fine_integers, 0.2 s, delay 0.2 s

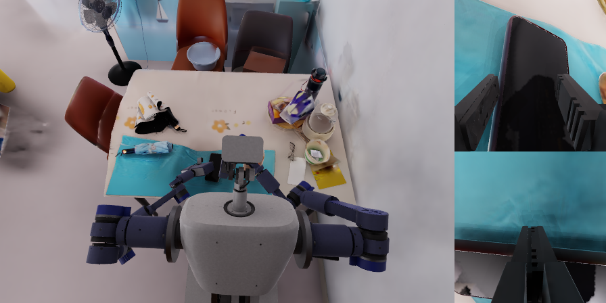R 433 69 36, 13 12 -98, -99 12 -11, 0. L 448 151 51, 65 -46 -61, -8 -83 55, 37. Camera -138 28 1286, 48 2 -88, 4 -100 0
43291,6906,3634,-19724,22103,109,0,44827,15115,5074,23915,1749,9108,3702

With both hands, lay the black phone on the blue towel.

42450,7327,3478,-19771,21999,214,0,43807,14918,4926,23807,1946,9000,3566
